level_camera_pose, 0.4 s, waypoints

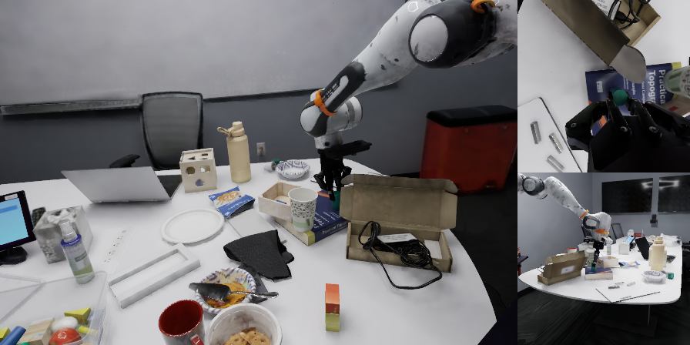R 216 519 918, 10 97 -22, -91 -1 -42, 28. Camera 607, -3 41 91, 100 8 0
R554630480510597478409499458028

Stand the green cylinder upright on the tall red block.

R553593477510597478409499458000
